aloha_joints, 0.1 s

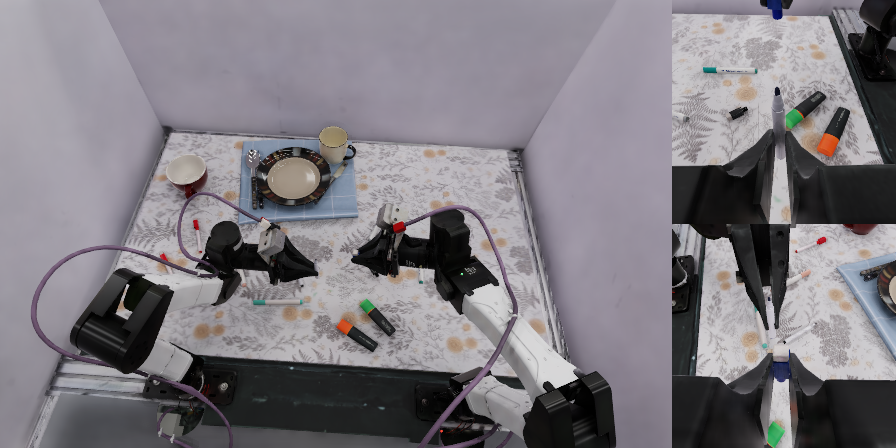R joints 24 66 45 1 -55 -14, 238 -49 230, 16 97 -20, 99 -16 -2, 11. L joints -21 86 27 57 70 -1, 234 43 157, 0 -100 -1, -100 0 4, 8. Camera -132 -20 943, 53 2 -85, 7 -100 1
[-0.366, 1.504, 0.471, 1.001, 1.216, -0.009, 0.09, 0.419, 1.156, 0.793, 0.026, -0.964, -0.251, 0.12]

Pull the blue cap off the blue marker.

[-0.357, 1.498, 0.439, 1.023, 1.243, 0.008, 0.00, 0.424, 1.197, 0.918, -0.460, -0.682, -0.363, 0.00]
